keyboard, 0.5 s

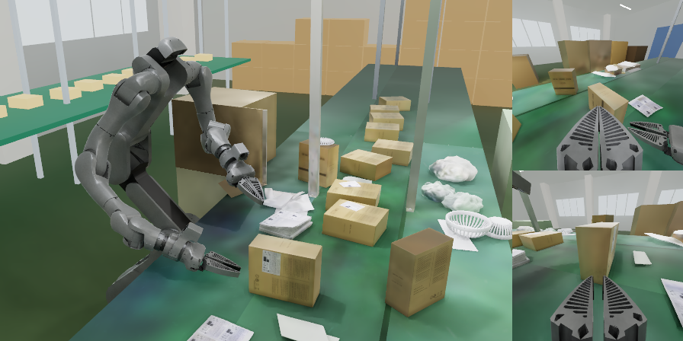R -66 828 1330, 92 39 -5, -5 0 -100, 21. L 16 645 1474, 50 41 -76, -83 0 -55, 0. Camera 893, 0 34 94, 100 0 0

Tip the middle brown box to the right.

R> d18 r20 w44 e2 x20 L> d17 f3 w55 q4
